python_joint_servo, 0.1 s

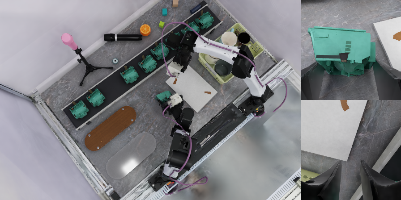R joints 25 131 117 -78 -18 -87, 388 -99 86, -15 30 -94, 93 38 -3, 27. L joints -56 105 26 56 -44 -16, 299 66 46, 95 -15 -28, -16 -99 -2, 65. Camera 138 300 1402, 15 -12 -98, -62 -78 0
right.servo_j([0.437, 2.282, 2.050, -1.355, -0.321, -1.514])
right.gripper.move(0.027)
left.servo_j([-0.969, 1.830, 0.450, 0.969, -0.776, -0.278])
left.gripper.move(0.065)

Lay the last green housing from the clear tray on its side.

right.servo_j([0.438, 2.249, 2.029, -1.349, -0.363, -1.543])
right.gripper.move(0.026)
left.servo_j([-0.970, 1.830, 0.452, 0.968, -0.768, -0.276])
left.gripper.move(0.045)
